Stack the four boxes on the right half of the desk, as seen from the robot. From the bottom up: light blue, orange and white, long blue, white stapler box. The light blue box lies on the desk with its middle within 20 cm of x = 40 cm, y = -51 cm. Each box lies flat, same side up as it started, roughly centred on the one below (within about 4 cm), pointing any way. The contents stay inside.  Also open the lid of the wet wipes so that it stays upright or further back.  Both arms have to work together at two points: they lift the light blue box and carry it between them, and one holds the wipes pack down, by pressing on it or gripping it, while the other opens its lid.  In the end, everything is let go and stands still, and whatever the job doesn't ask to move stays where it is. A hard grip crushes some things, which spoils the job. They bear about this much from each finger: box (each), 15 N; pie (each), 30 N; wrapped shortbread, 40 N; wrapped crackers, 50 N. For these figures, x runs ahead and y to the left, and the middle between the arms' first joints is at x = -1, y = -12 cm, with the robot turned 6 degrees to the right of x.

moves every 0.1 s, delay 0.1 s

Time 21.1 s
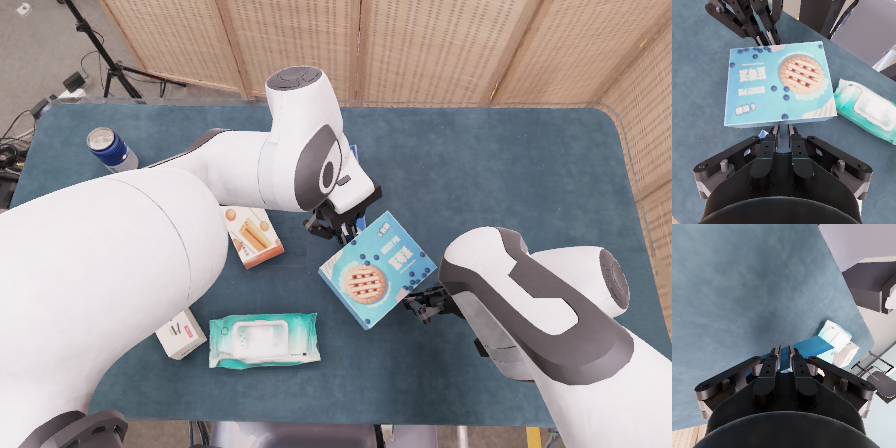C569 R540685284448585508427460445014e556547200 L512682314521594472419500441014e452561240

R556521510501498500500 L580537491495495497500
R551525511 L576537492496495497500
R543524514 L568533495496495497500
R538523515 L562528496497495497500
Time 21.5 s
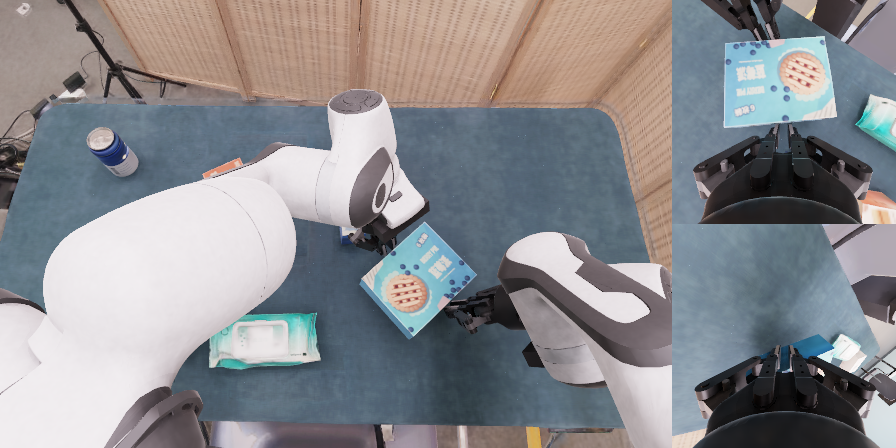C569 R558691282449585509426462444014e562549204 L530691311520594471419499441014e460568245

R529520516 L553524497497496497500
R523518517 L546522497497496497500
R514519517 L538523497497496497500
R508520517 L531524497497496497500
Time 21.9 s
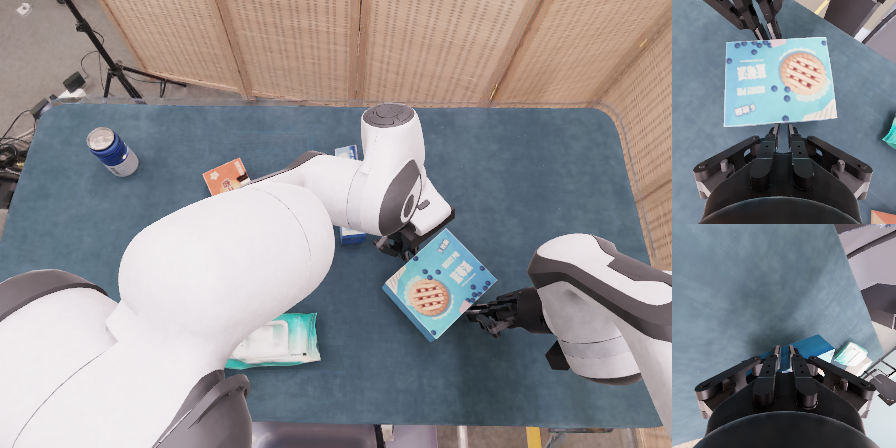C569 R568697281448585509427462444014e568552209 L540697310521593471420499440014e465575248

R503521517 L526525497498496497500
R501521517 L523525496498496497500
R501519517 L521522496498496497500
R501517517 L520518496498497497500
